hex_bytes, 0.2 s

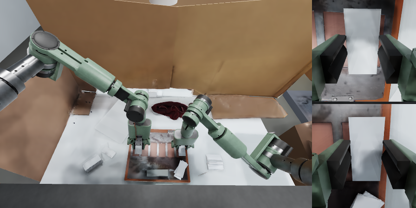R 137 741 303, 7 99 12, 100 -6 -4, 34. L -85 726 299, -10 98 -14, -99 -10 -2, 34. Base. Head 0 52. Camera 783, 0 78 62, 100 0 0

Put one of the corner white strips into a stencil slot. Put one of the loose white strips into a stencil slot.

80080080080080080091A7EE70A83E7DC8128CA92D8008007FD800800
